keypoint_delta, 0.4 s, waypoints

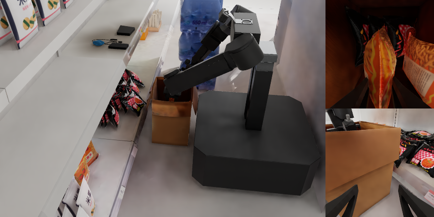R 111 1117 1960, -67 17 -72, -73 1 68, 64. L 50 1143 1729, -9 99 8, 99 10 -14, 31. Camera 1371, 0 56 83, 100 0 0

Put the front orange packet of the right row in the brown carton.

R500500500503500497497500503 L505513502499500501507502499
